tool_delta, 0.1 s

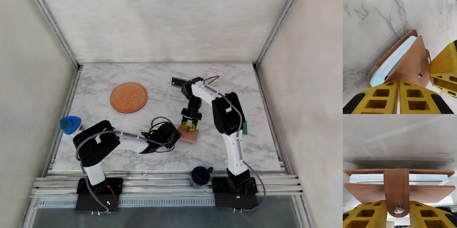R 92 909 448, -16 86 -49, 95 0 -31, 21. L 44 921 416, 56 66 49, 50 -75 44, 0. Camera 954, 1 86 51, 100 -1 0

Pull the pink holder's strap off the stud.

R500500500500500500489 L500490500505500501500
